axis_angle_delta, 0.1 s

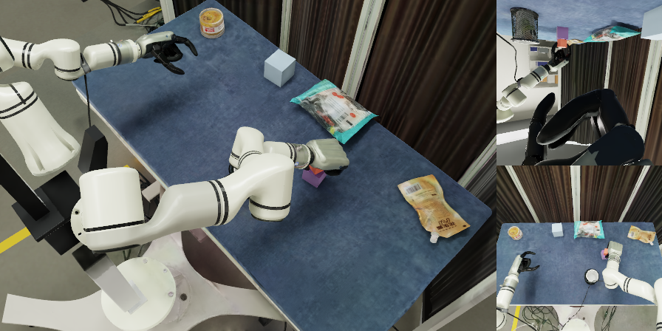R 513 -196 74, 13 48 -87, 97 -26 0, 53, tips -30 92 120, -46 137 136, -44 80 83, -55 83 62, -71 78 52. L 421 216 199, 41 -90 -14, 91 42 -5, 70, tips 29 83 126, 49 141 139, 49 78 90, 57 81 65, 73 79 54. Camera -39 -554 1080, 35 40 -85, 74 -67 -1

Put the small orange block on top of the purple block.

right position: 0.0 -0.1 1.0; rotation: 0.26 0.72 0.64 0.1; gripper: 6.0; thumb: 0.0 0.1 -0.1; index: 0.0 0.0 0.0
left position: 0.0 0.0 0.0; gripper: 7.5; thumb: 0.0 0.1 -0.1; index: 0.0 0.0 0.0
